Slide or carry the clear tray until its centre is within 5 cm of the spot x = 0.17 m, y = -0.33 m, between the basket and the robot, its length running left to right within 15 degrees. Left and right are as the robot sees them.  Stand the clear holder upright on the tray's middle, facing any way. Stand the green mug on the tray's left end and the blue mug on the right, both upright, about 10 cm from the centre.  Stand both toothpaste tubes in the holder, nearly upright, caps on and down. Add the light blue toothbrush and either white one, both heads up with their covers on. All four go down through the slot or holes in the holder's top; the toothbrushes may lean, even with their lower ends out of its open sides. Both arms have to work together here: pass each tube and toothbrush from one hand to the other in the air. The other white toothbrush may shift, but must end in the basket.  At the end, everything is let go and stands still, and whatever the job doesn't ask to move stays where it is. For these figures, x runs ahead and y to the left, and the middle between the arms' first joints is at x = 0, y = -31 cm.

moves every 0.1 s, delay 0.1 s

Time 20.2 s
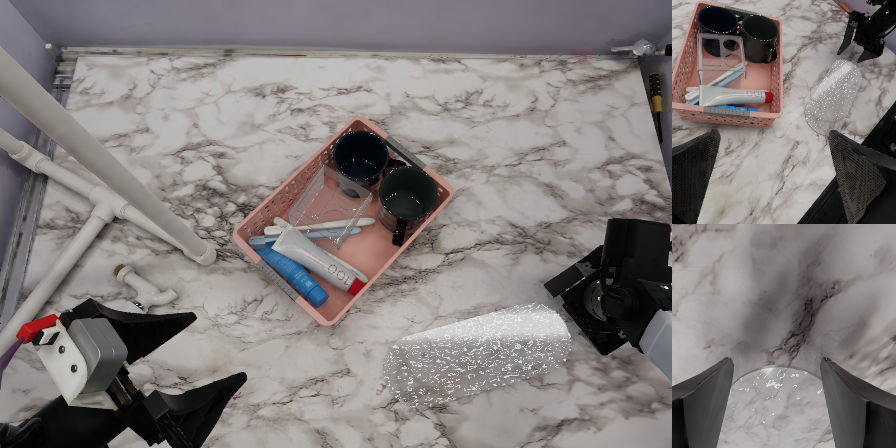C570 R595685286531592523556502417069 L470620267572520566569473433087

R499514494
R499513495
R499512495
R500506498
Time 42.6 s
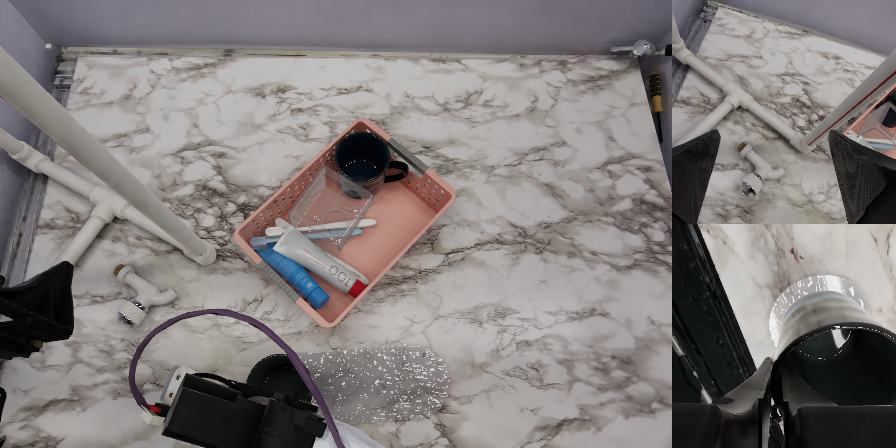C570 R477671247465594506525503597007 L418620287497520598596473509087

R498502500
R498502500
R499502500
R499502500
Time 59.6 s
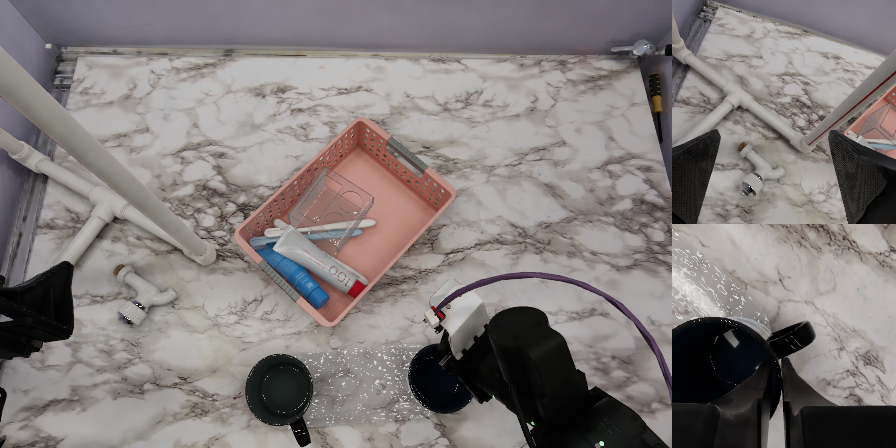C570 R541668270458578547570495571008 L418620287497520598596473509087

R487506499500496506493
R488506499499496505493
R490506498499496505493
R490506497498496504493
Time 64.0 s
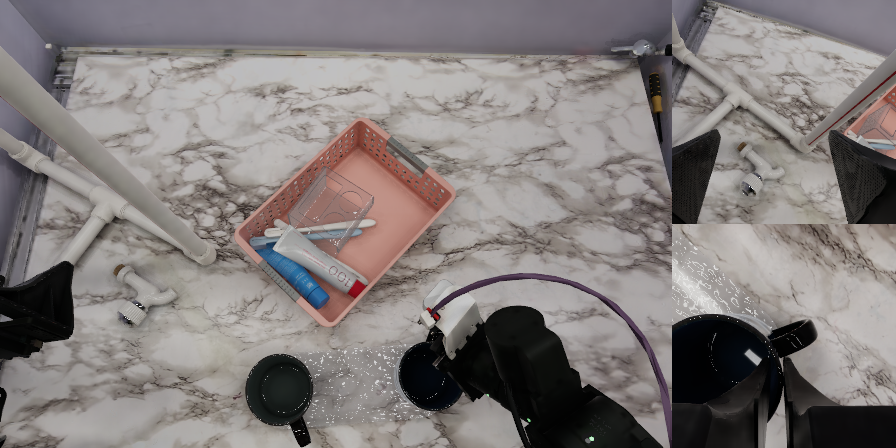C570 R538671269453577543568500574021 L418620287497520598596473509087

R500466504503501500500
R489446519506500501500
R478429534509498502500
R476438537512498504500
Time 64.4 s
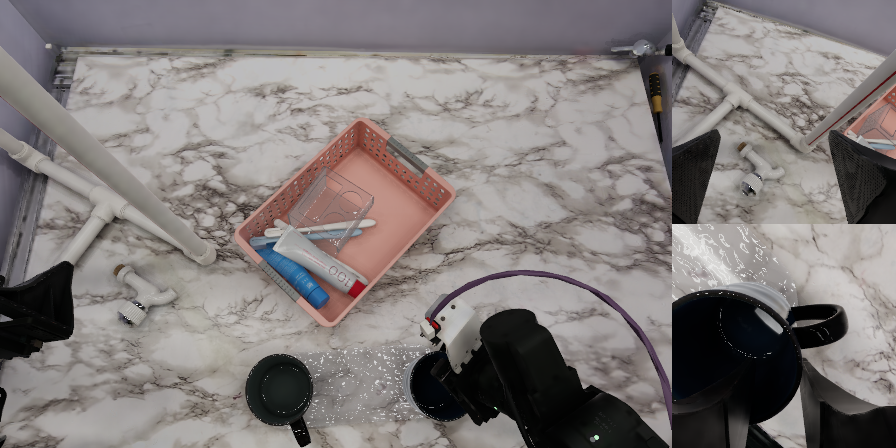C570 R542670262459586532567505574034 L418620287497520598596473509087

R472452543511498503500
R470464546510497501500
R462462557510496501500
R466462554514497504500
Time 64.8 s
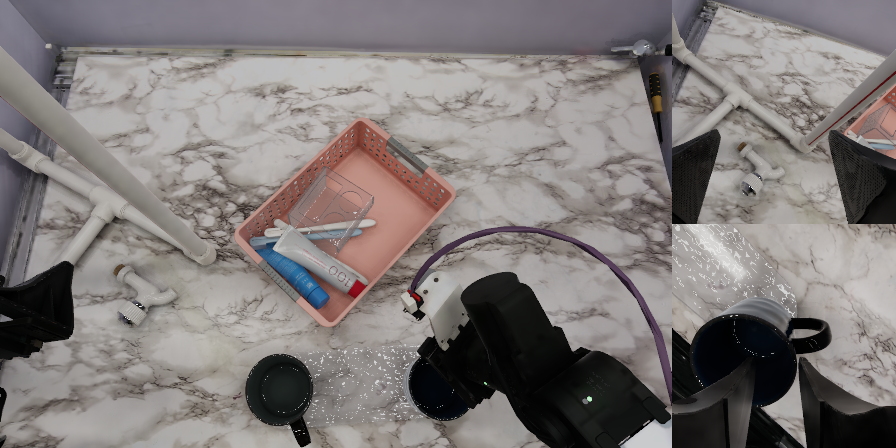C570 R537663267463589524565507575034 L418620287497520598596473509087

R472464547516498506500
R472470548516499506500
R465472558515498505500
R466473557516499506500
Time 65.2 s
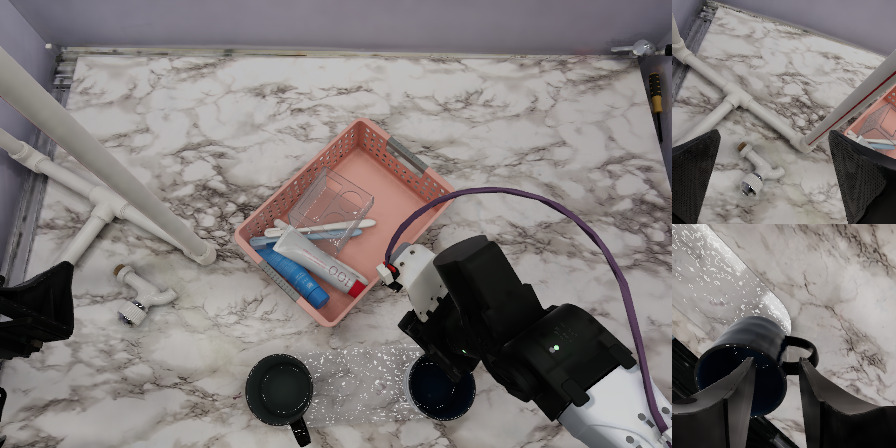C570 R533661274465591520564508577034 L418620287497520598596473509087

R464474559517499507500
R470472551518499508500
R463473560517498507500
R460476565516498506500
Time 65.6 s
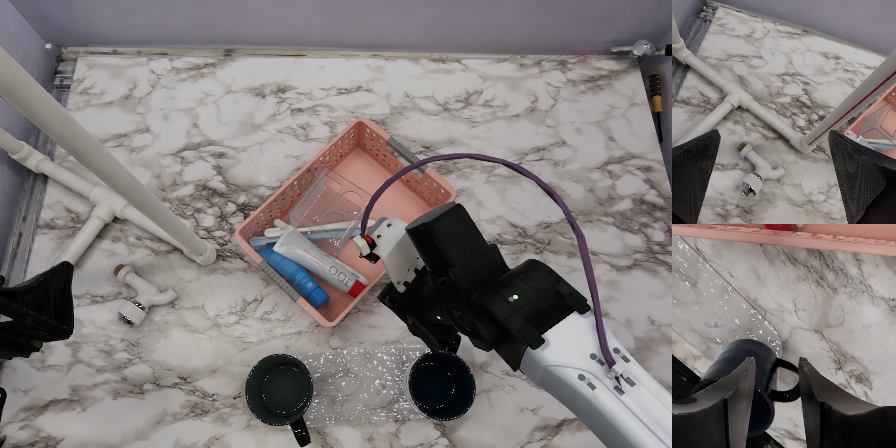C570 R528662281466592518563508577034 L418620287497520598596473509087

R465476558516499507500
R465479558516499506500
R472476547516499507500
R465475558517499507500
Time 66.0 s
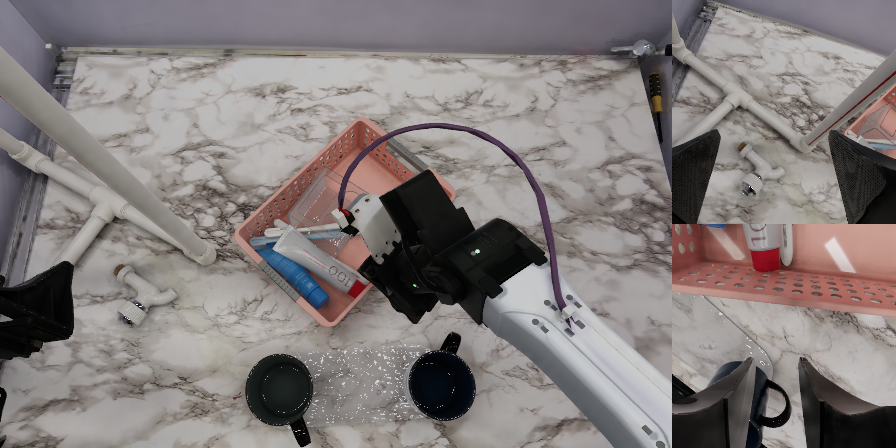C570 R523664290468593515562509578034 L418620287497520598596473509087

R462477563516498506500
R459479567515498506500
R464479560515498506500
R468480553515499506500
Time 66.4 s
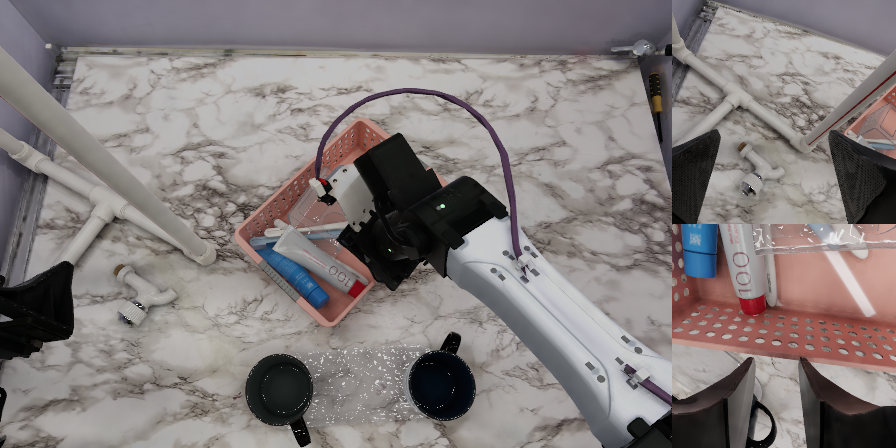C570 R516664300468594515561508578034 L418620287497520598596473509087

R472477548515499506500
R471475549516499507500
R472476547516499507500
R475478543516499506500
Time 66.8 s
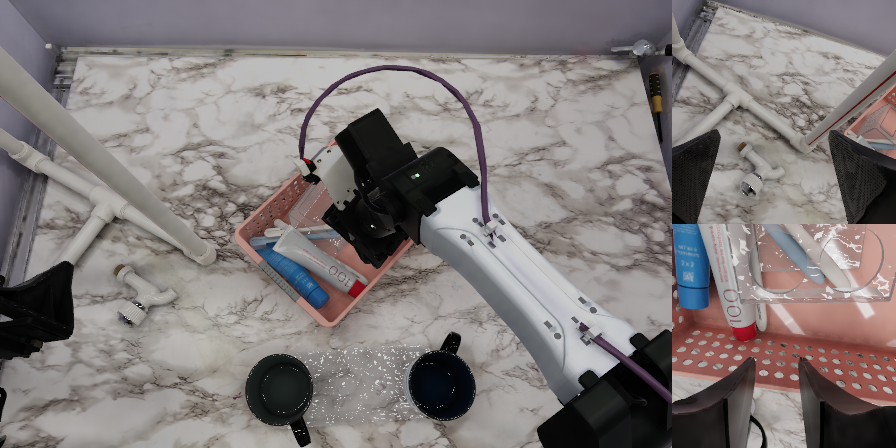C570 R512665307469594513561509579034 L418620287497520598596473509087

R477478540516499506500
R477477539516499506500
R478476538516499507500
R477476539516499507500
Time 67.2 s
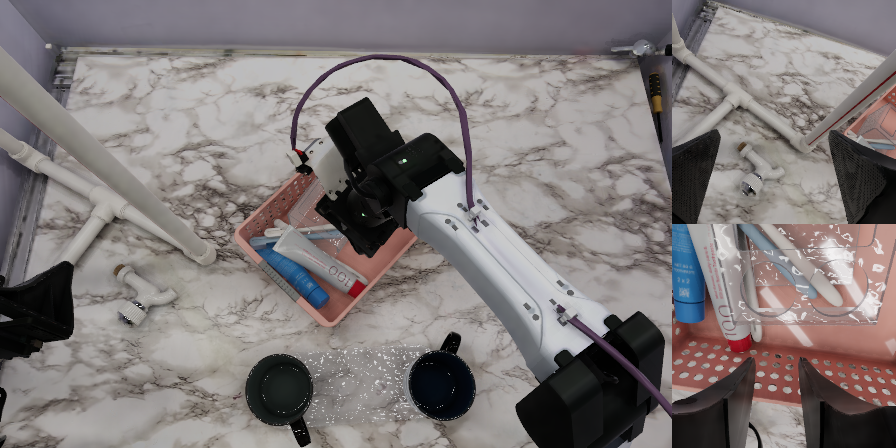C570 R510666310470595512561509579034 L418620287497520598596473509087

R478477538516499507500
R479477537516499507500
R481477534516499507500
R482476532516499508500
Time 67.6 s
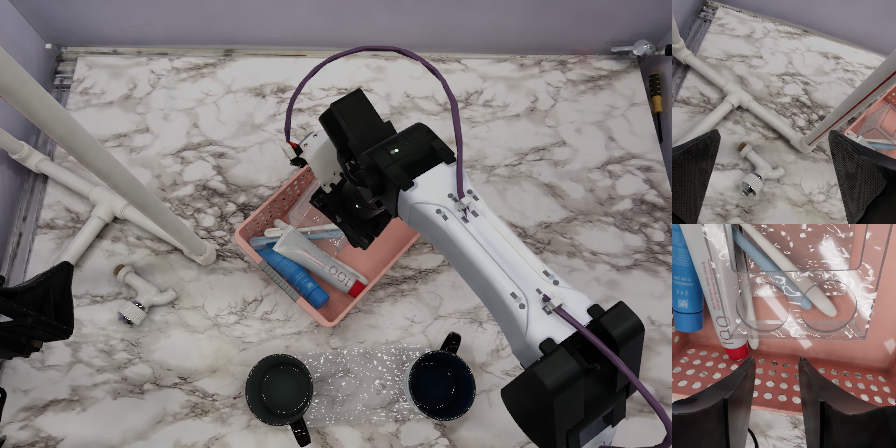C570 R509666313471595512560509579034 L418620287497520598596473509087

R483476531517500508500
R482475532517500508500
R482475532517500508500
R482475532517500508500
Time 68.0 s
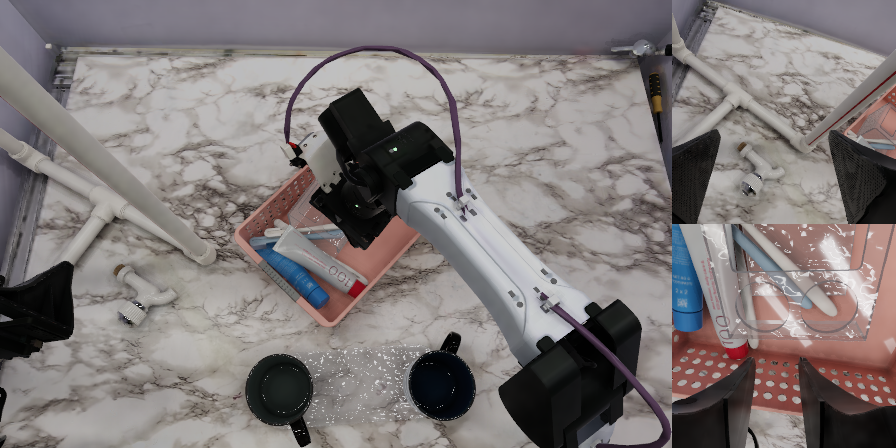C570 R509666313471595512560509579034 L418620287497520598596473509087

R483477530516500508500
R484482526514500507500
R487487520511500506500
R490490516509500505500
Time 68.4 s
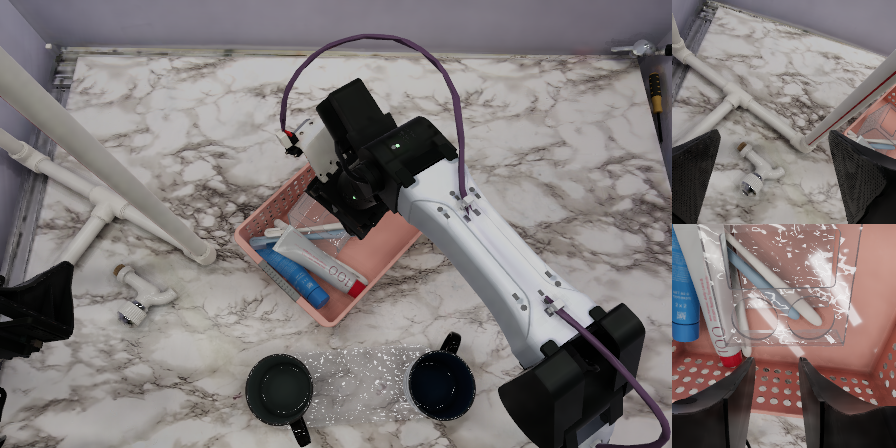C570 R507663317469593519560504580034 L418620287497520598596473509087

R492492512506500504500
R495493508504500503500
R497494504503500502500
R499497502
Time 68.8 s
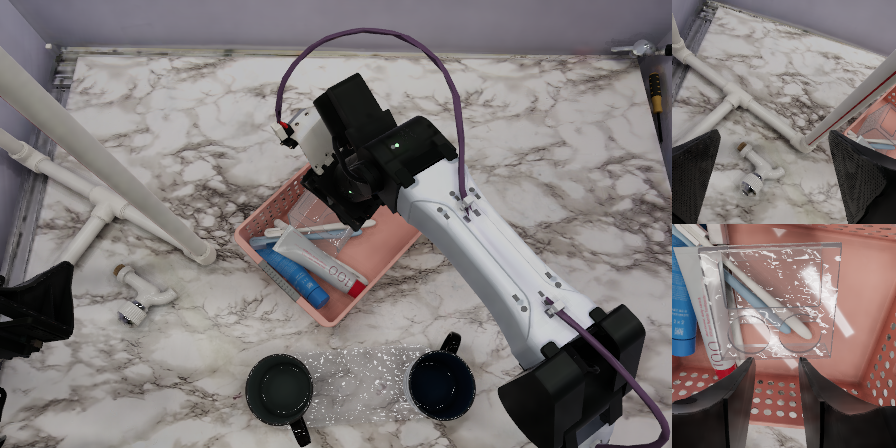C570 R505661321466591524560501580034 L418620287497520598596473509087

hold
R501499498
R502500497
R502500497
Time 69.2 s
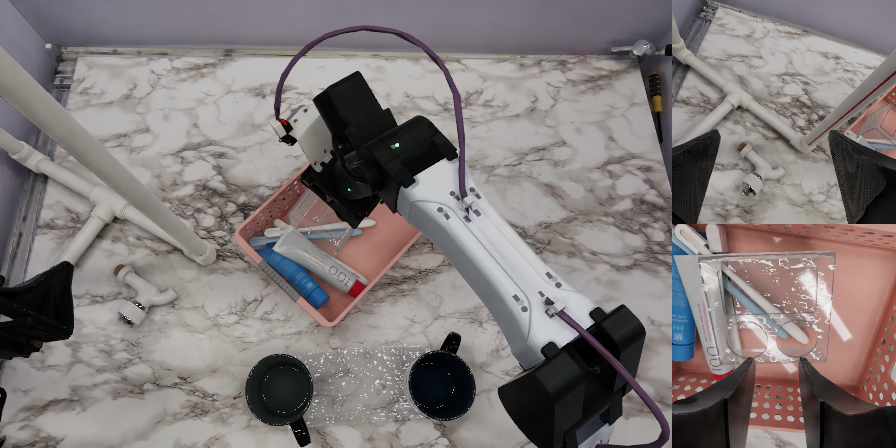C570 R504661322465590526560500580034 L418620287497520598596473509087

R502499497
R502500497
R502500497
R502500497
R501499498
R501498499
hold
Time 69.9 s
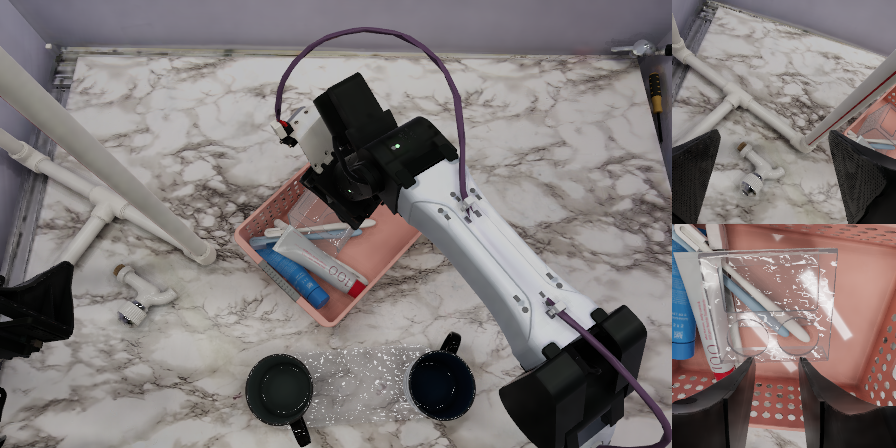C570 R505661321465590526560500580034 L418620287497520598596473509087

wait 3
R497507501500499501500
R494512503
R493513503
R491514504
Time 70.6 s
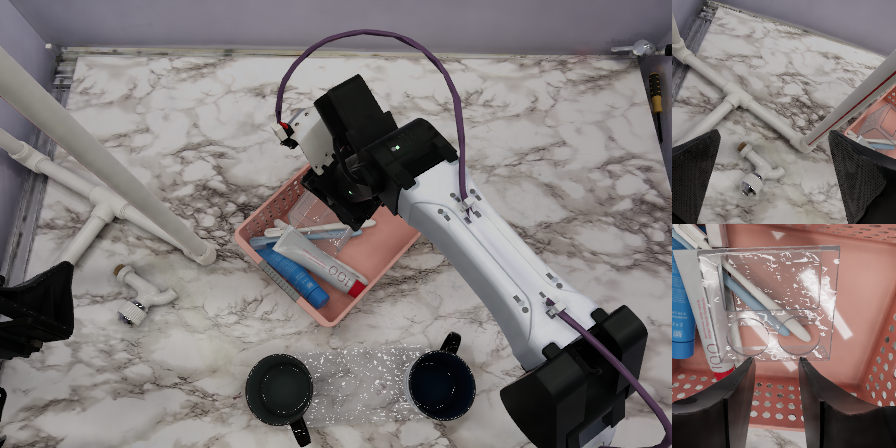C570 R505662321465590525560500580034 L418620287497520598596473509087

R491517504501498501500
R492520504
R493517504
R493516505
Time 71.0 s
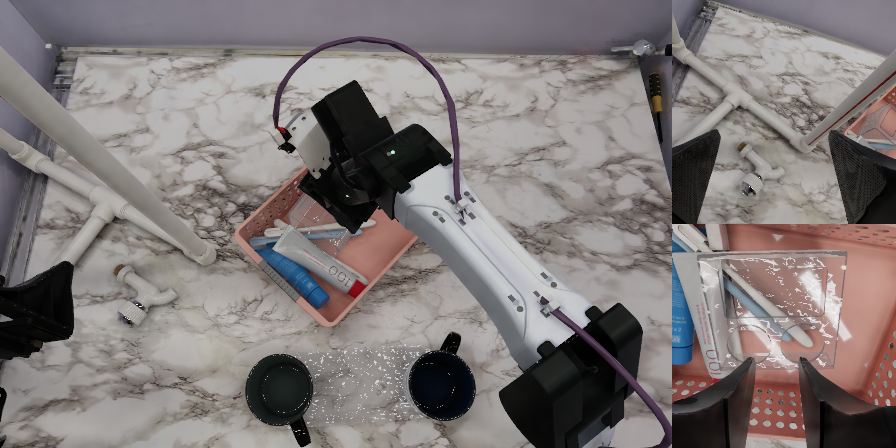C570 R504664321465590525559500581034 L418620287497520598596473509087

R493518504
R494520504499499500500
R494521503
R494519504
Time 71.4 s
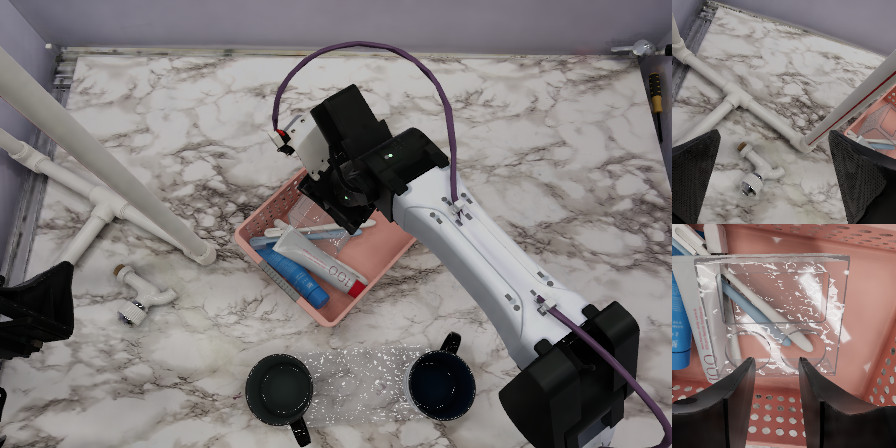C570 R503665321465590526558500581034 L418620287497520598596473509087

R494519503
R495518503
R495518502
R496518502
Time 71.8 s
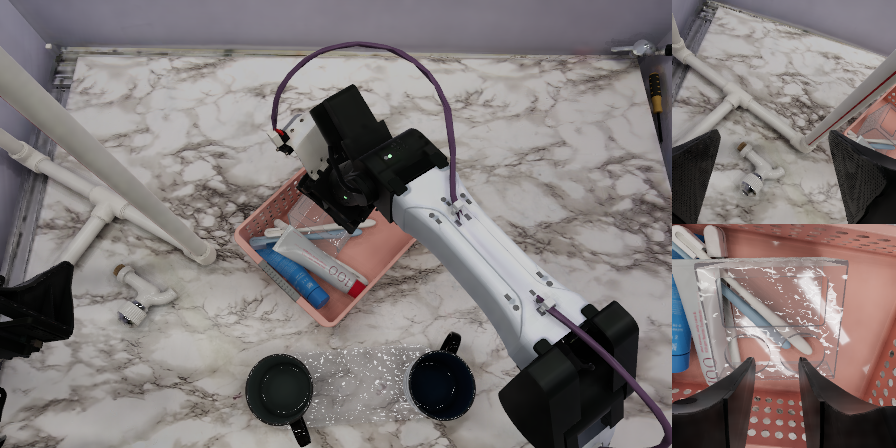C570 R503665322464589527558499581034 L418620287497520598596473509087

R496518502
R496518502
R497517500497500499500
R498512499
R499504499
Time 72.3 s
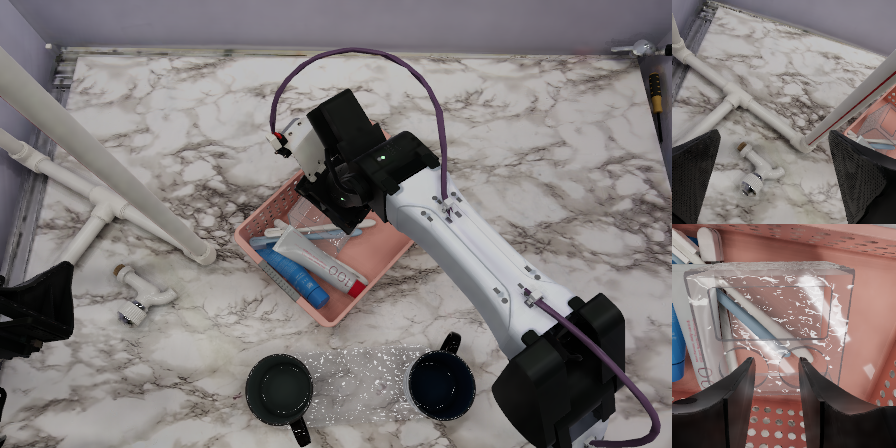C570 R502670322465590525558500581034 L418620287497520598596473509087

R499497500
R499496500
R499496500
R500496500
R500496500
R500496500
R500496500
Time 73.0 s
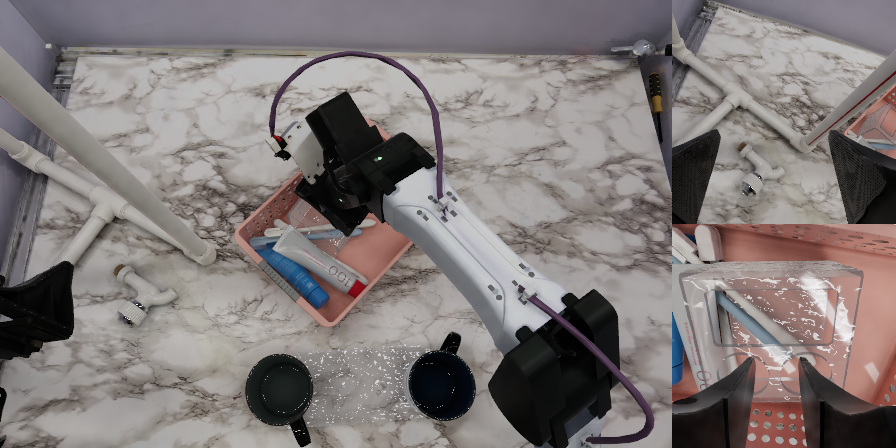C570 R502671322465590524558500581034 L418620287497520598596473509087

R500496500
R500496500
R500496500500500500466
R500497500500500500466
R500496501500500500479
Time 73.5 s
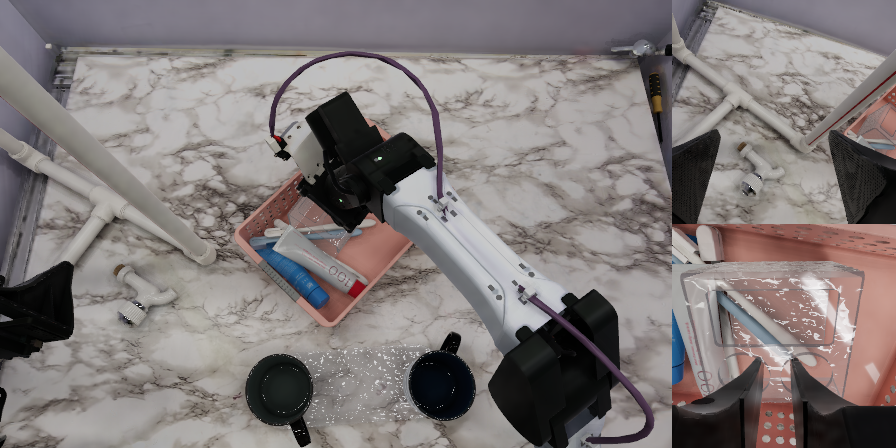C570 R502671322465590524558501582019 L418620287497520598596473509087

R501499500500501500484
R501498500500501500484
R500498501500501500484
hold
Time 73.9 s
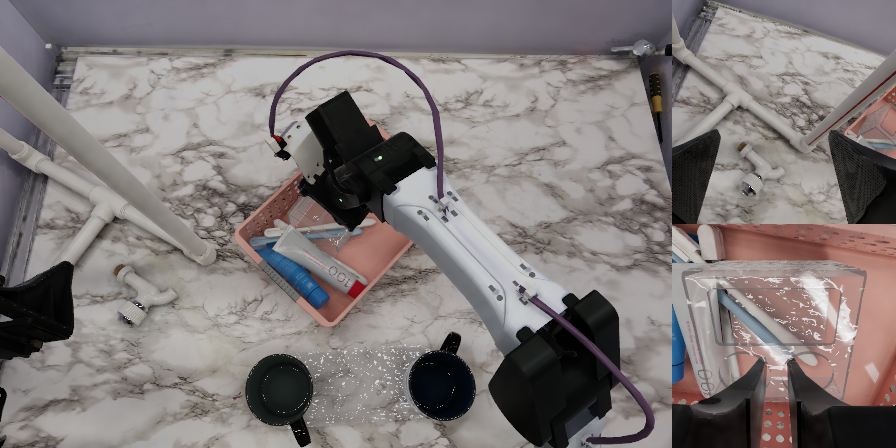C570 R502671322465590524558501582017 L418620287497520598596473509087

R501498500
R500497504502500500490
R499496508503500501490
R502491516510500502490
R504486525516500504490
R509483527523500504490
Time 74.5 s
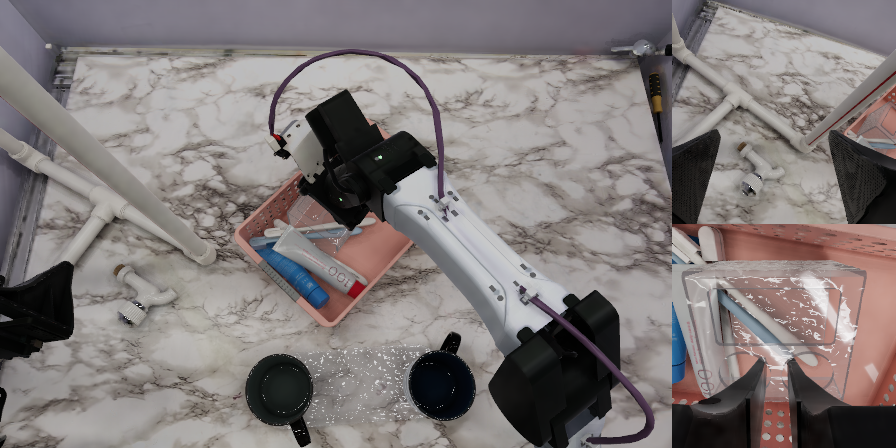C570 R502670322464590525558500582017 L418620287497520598596473509087

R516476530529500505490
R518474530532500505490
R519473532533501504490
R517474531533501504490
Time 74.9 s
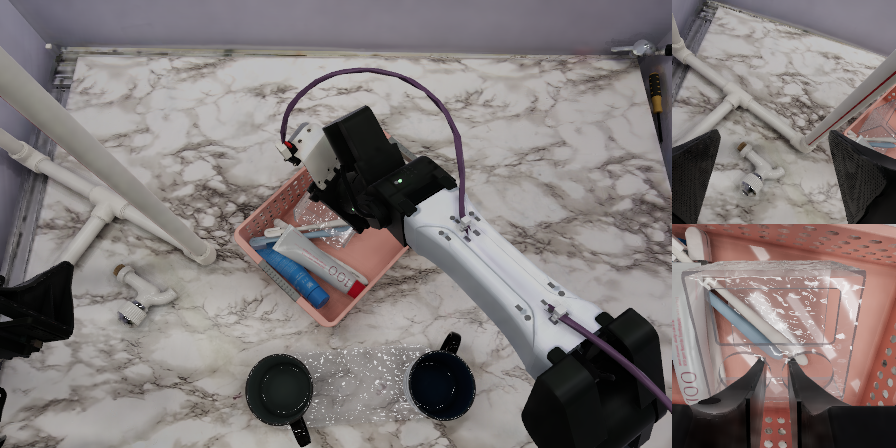C570 R504668325460583539557490581012 L418620287497520598596473509087

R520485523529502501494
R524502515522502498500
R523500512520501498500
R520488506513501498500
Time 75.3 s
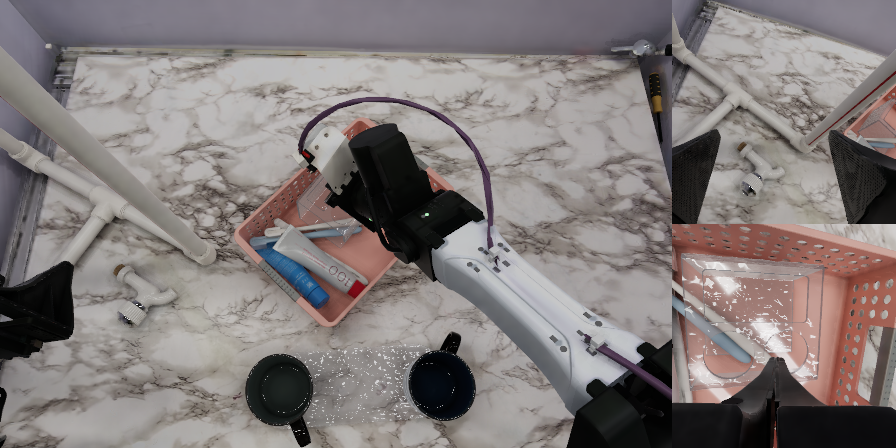C570 R509666327459572556558474577000 L418620287497520598596473509087

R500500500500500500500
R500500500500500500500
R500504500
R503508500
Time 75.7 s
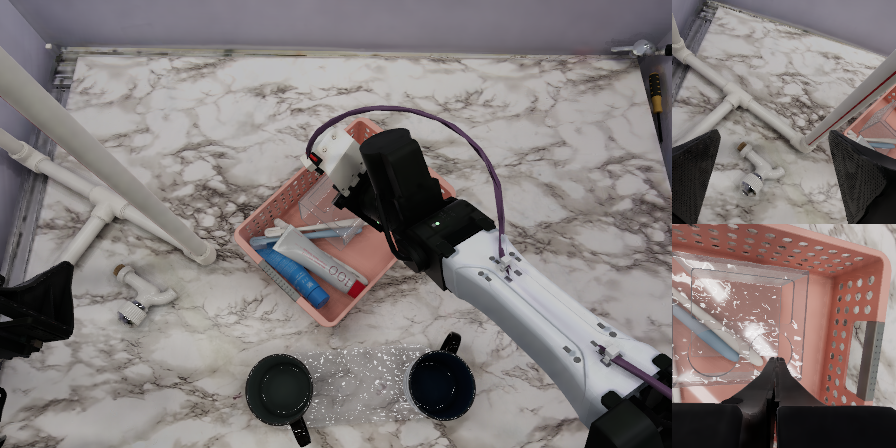C570 R511664328458569559558470576000 L418620287497520598596473509087

R502509499
R502509499
R504507495496501498534
R507505490493501496534
R506505486487503495528
R505504483482504495500
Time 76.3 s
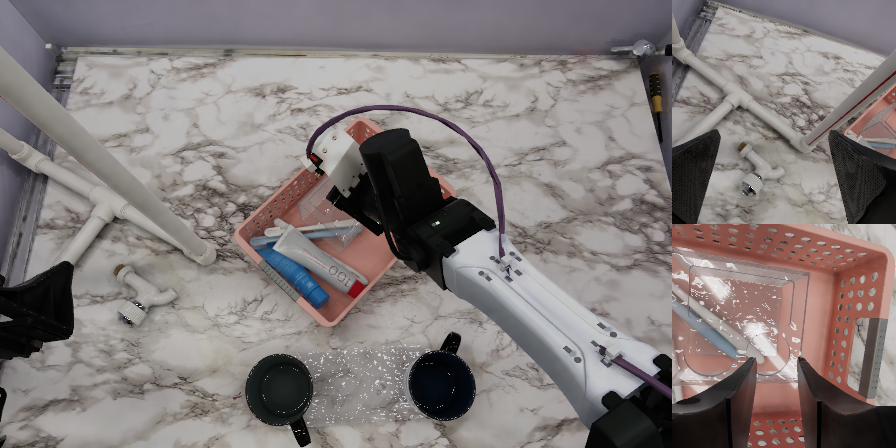C570 R512664327459571557558472576033 L418620287497520598596473509087

R503505483478506495500
R502511482474506495500
R500515483474506495500
R499515484475505495500
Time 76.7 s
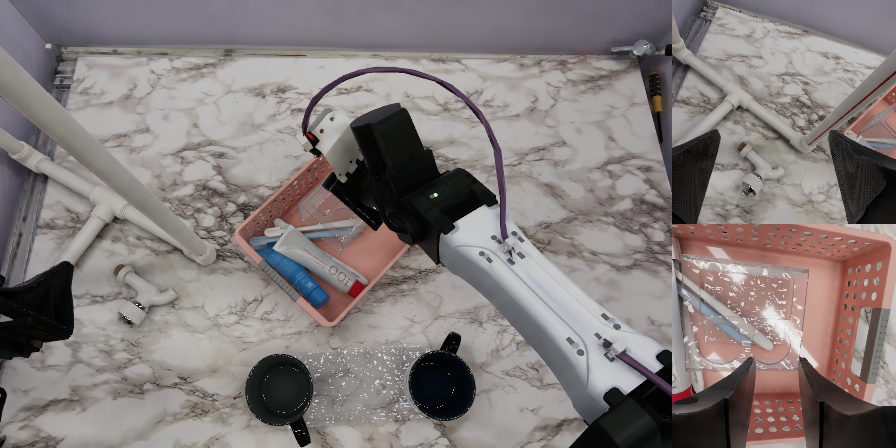C570 R511660326463579548562482577034 L418620287497520598596473509087

R498512487478504496500
R498510489481504497500
R498510490483504497500
R500511489486502497500
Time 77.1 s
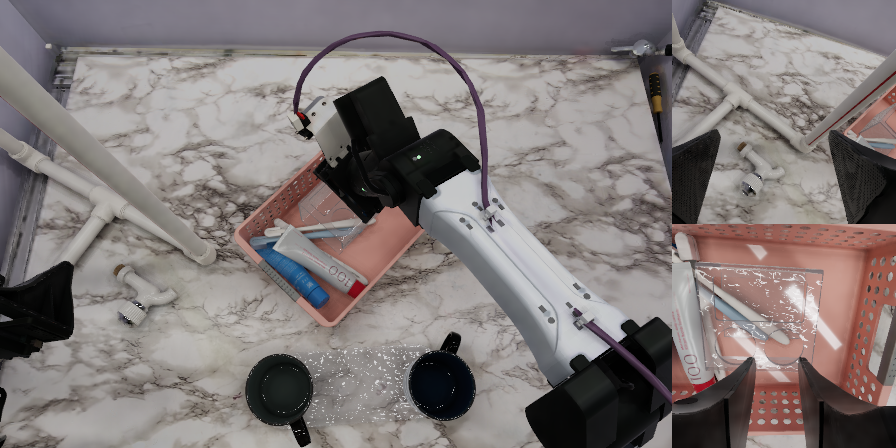C570 R508660325465586537565494576034 L418620287497520598596473509087

R502512490490501497500
R503512490492500497500
R503511493494500498500
R501510495496500499500
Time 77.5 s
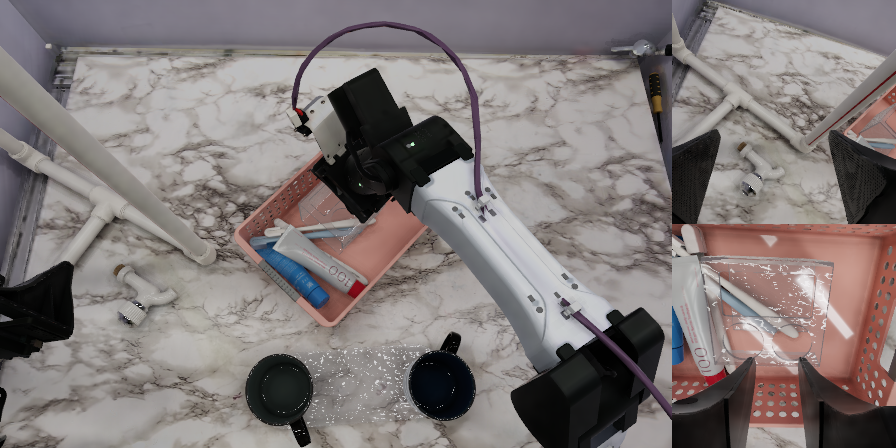C570 R508660324467589531566498575034 L418620287497520598596473509087

R500510497497500499500
R501509498
R501508498
R501505498
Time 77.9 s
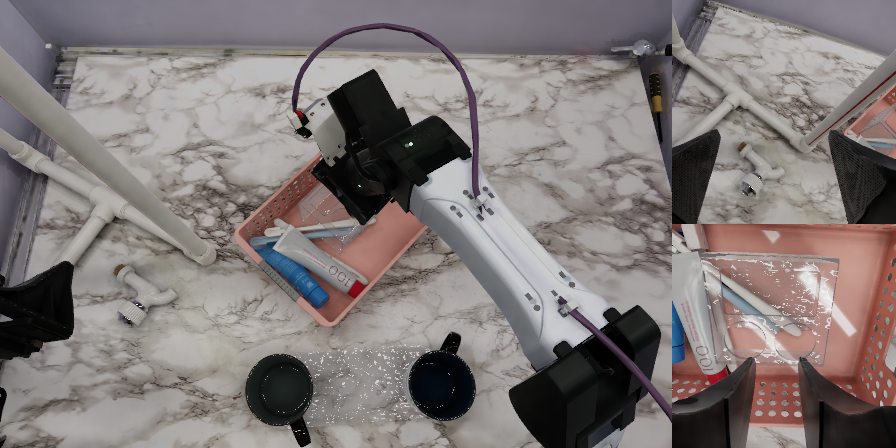C570 R508662323467590529566500575034 L418620287497520598596473509087

R501502499
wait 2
R497505501500502501500
R494509503501504502500
R494509503501504502500
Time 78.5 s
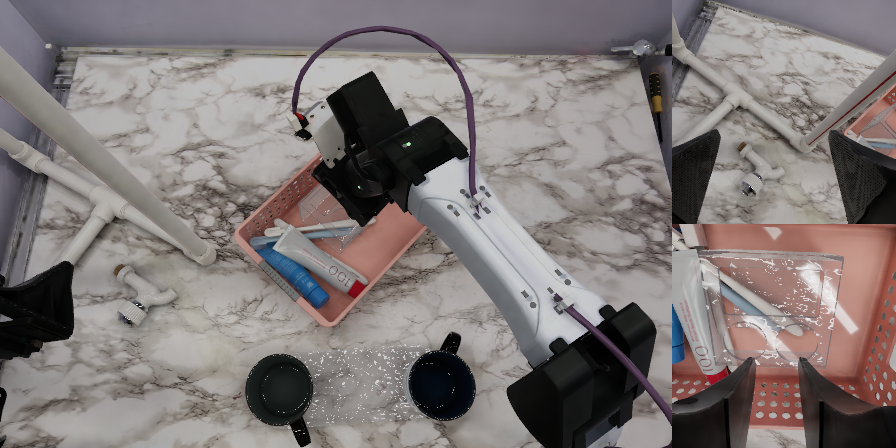C570 R508663323468590528567501575034 L418620287497520598596473509087

R494512503501503501500
R494511504502502501500
R495512505
R496511504
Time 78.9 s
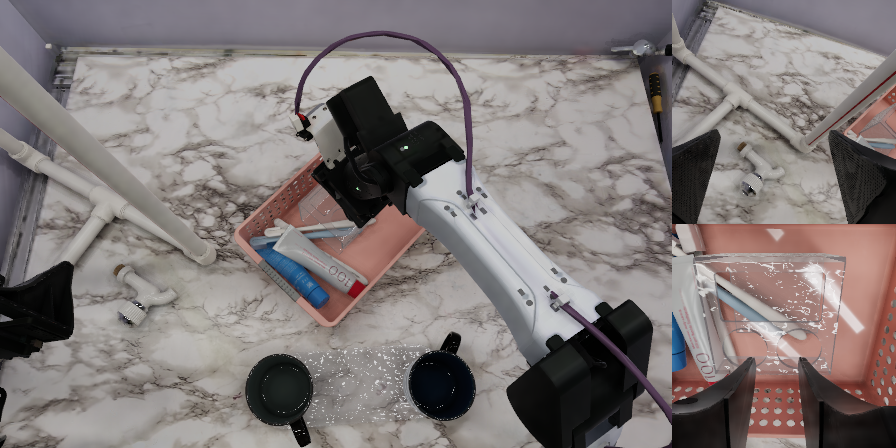C570 R508665323468590528569502572034 L418620287497520598596473509087

R496510504
R495510505
R495512504502500499500
R496511503
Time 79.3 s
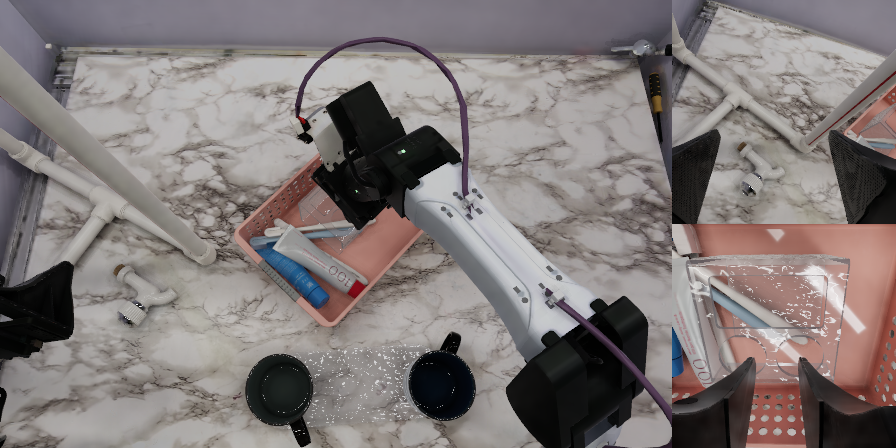C570 R508667323468590528569502572034 L418620287497520598596473509087

R496509503
R497505503
R497504503
R498504503
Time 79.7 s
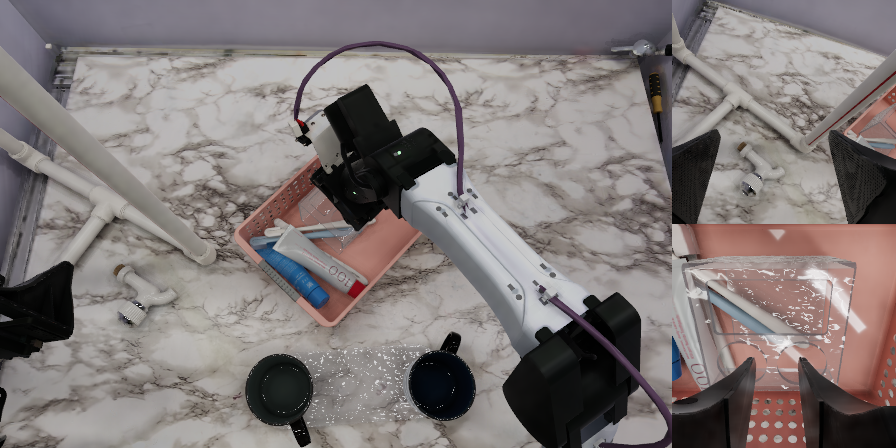C570 R507669323468591528569502572034 L418620287497520598596473509087

R498504503
R499503503
R499502503
R500501502
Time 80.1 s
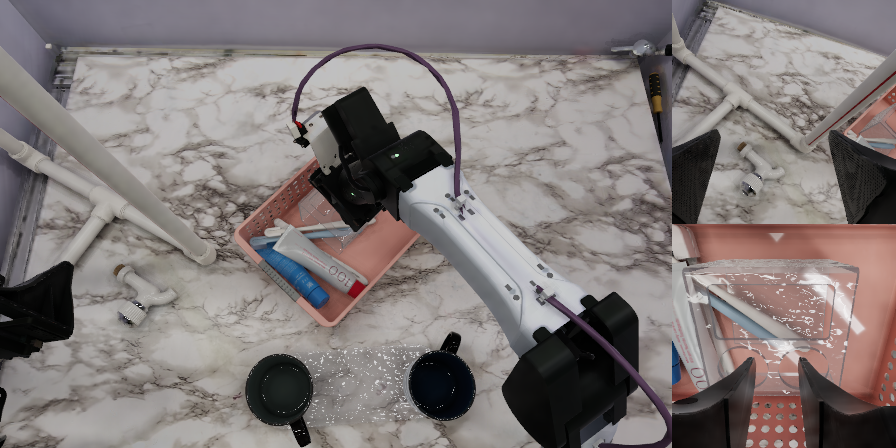C570 R507670324468590529569501572034 L418620287497520598596473509087

hold
hold
hold
hold
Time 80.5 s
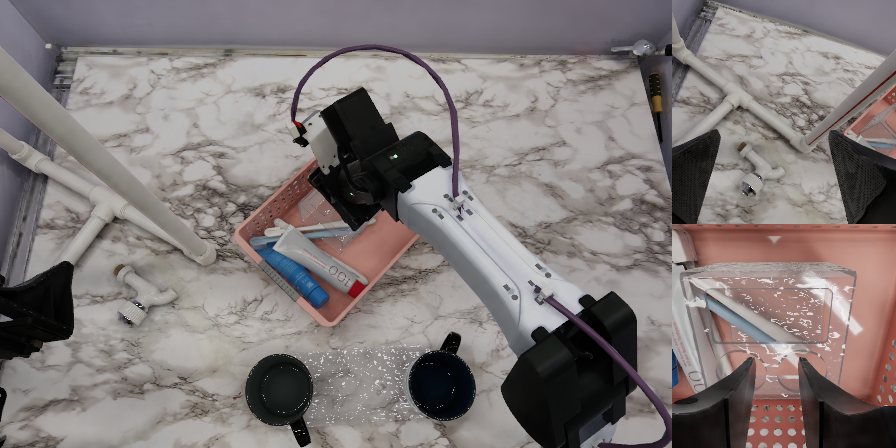C570 R506670324468590530569501572034 L418620287497520598596473509087

R500500500499500500466
R500500500499500500466
R500500500499500500479
R501500500499500500486
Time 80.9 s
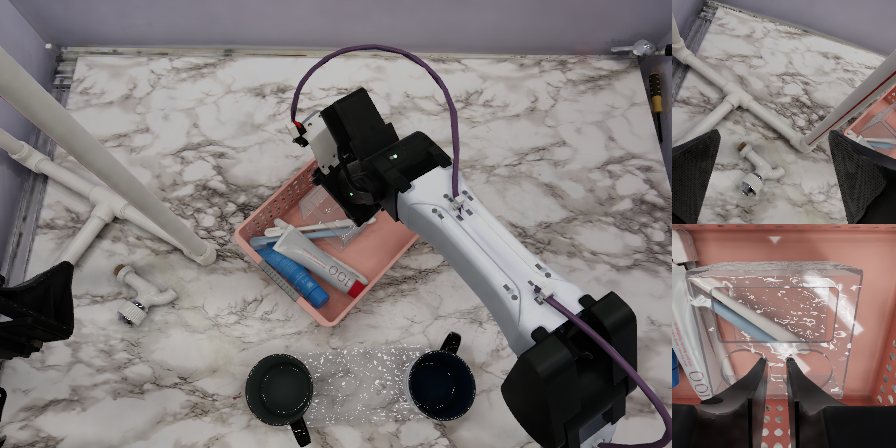C570 R506670324468590530569501572015 L418620287497520598596473509087

R501500500499500500486
R501499500500500500486
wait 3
R501500500
R501498499
R502497498499500499490
R501494499
R501491500500500500490
R501491499
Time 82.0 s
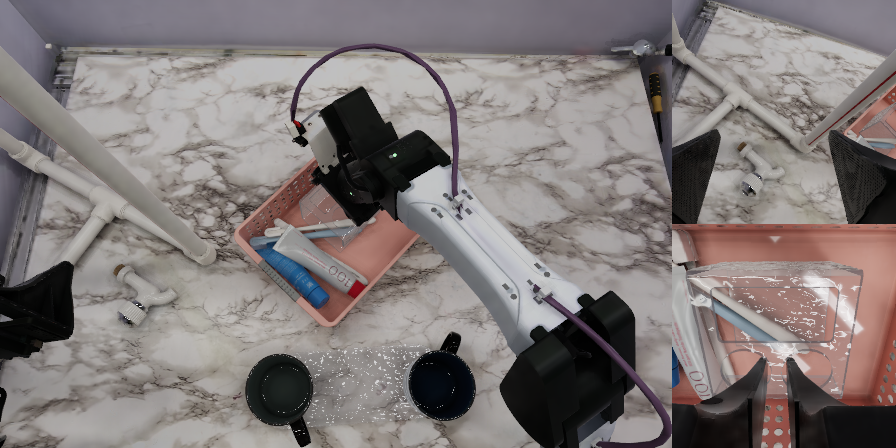C570 R506670324468590529569501572015 L418620287497520598596473509087

R501491499
R500491499
R500491499
R500492499
R501491499
R501492500
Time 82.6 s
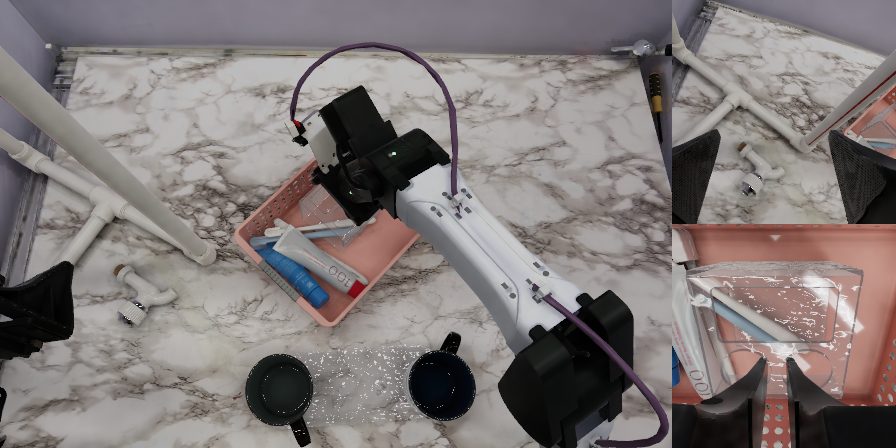C570 R506670324469591529569501572015 L418620287497520598596473509087

R500492500
R500492500
R499492500
R499493501
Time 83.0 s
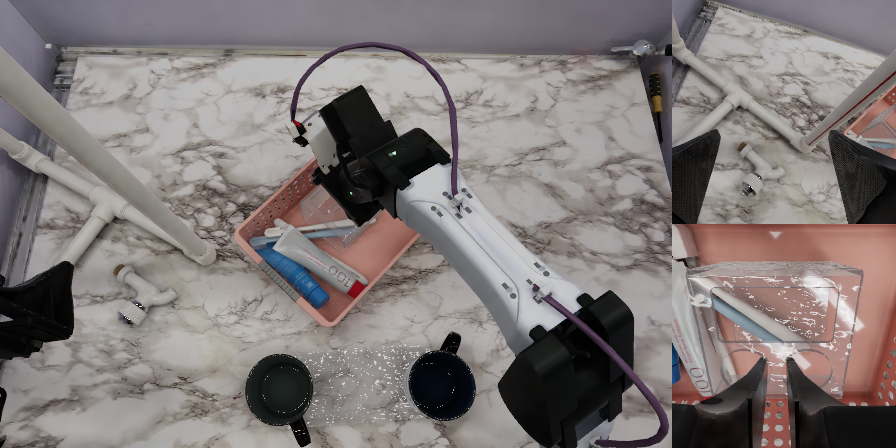C570 R507670324469591528569501572015 L418620287497520598596473509087

R499493501
R499493502
R499493501
R499493501
R499494501
R499494502
R499494501
R499495502
R499496502
R499499501
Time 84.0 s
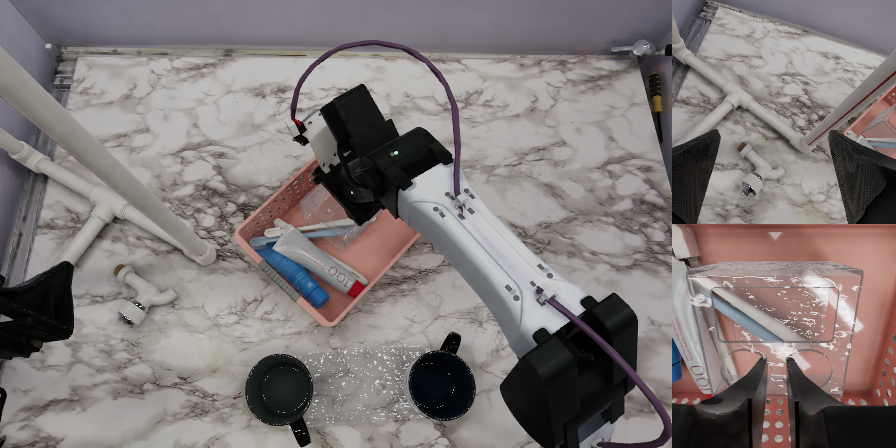C570 R507668323469591529569501572015 L418620287497520598596473509087

hold
hold
hold
hold
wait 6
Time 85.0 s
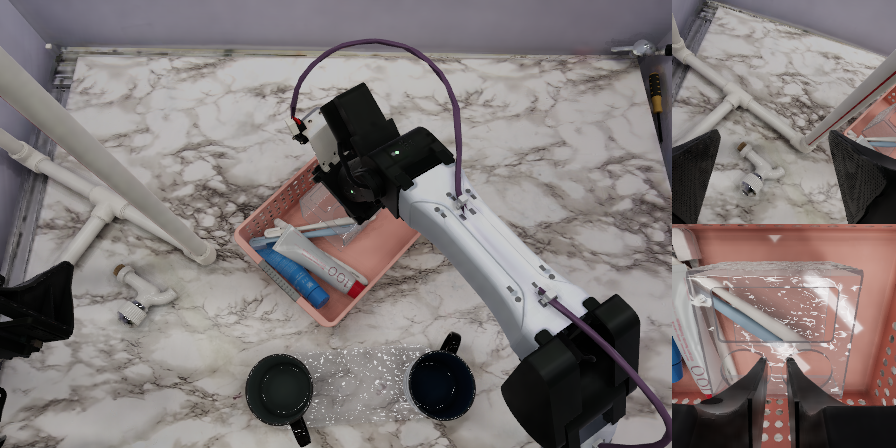C570 R507668324468590529569501572015 L418620287497520598596473509087

hold
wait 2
R501496508507500501490
R502491518515500503490
R505488519519500504490
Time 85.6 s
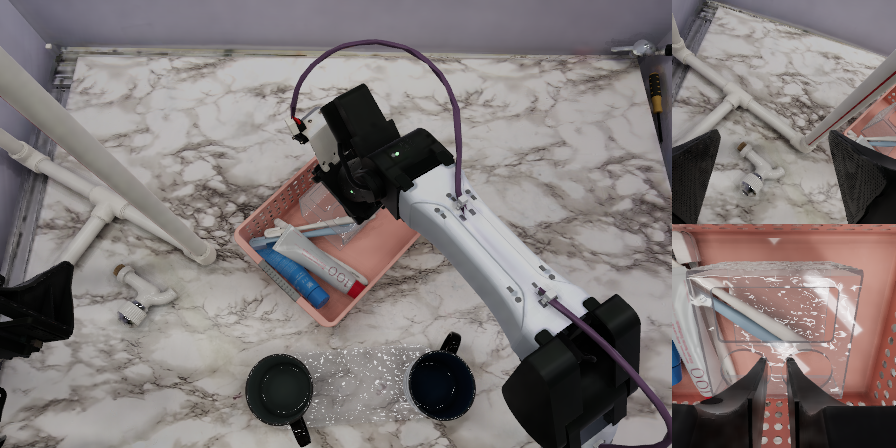C570 R506668324468589531569500572015 L418620287497520598596473509087

R505482521522500504490
R505480521523500504490
R505482521523500504490
R505485519522500503490
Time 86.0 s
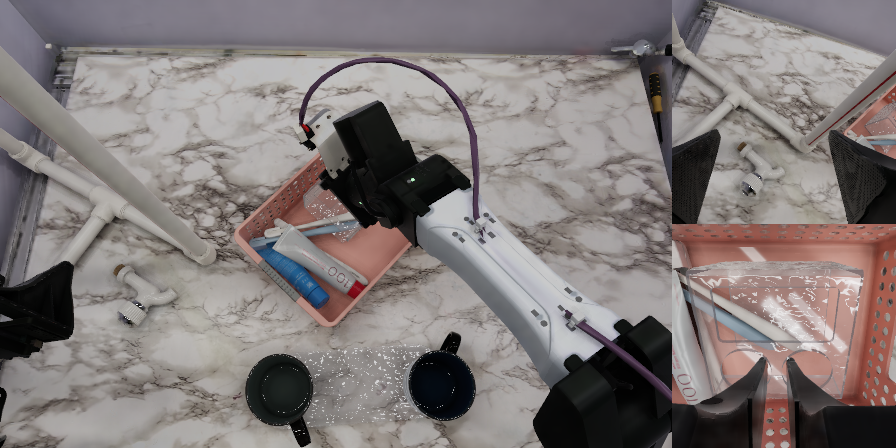C570 R508666325465583544570491571015 L418620287497520598596473509087

R505486518521500503490
R505486518521500503490
R505485518521500503490
R505485516521500502490
